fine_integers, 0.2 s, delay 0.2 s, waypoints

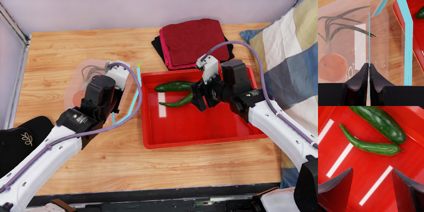R 373 -143 119, 54 50 -68, 61 -79 -9, 60. L 368 147 167, 79 -16 -59, -34 -92 -21, 1. Camera 11 17 866, 40 -2 -92, -5 -100 0
37287,-14273,11870,-24789,-7943,-10327,6042,36839,14653,16703,-27006,6379,-14056,137

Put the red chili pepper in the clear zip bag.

35009,-24781,11859,-30495,-3523,-7292,4112,36845,14654,16712,-27037,6340,-14014,0
